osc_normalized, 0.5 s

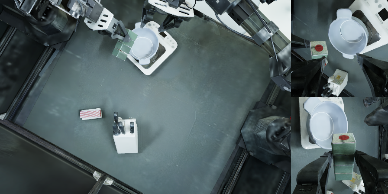R -28 -147 165, -14 68 -72, 14 74 66, 37. L -96 -82 182, 36 -36 -86, -41 77 -49, 54. Camera 152 27 778, -8 -4 -100, -47 88 0

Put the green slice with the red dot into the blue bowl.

[0.011, 0.013, 0.024, 0.060, -0.006, -0.010, 1.00, 0.068, -0.141, 0.059, -0.130, -0.311, -0.153, -0.74]
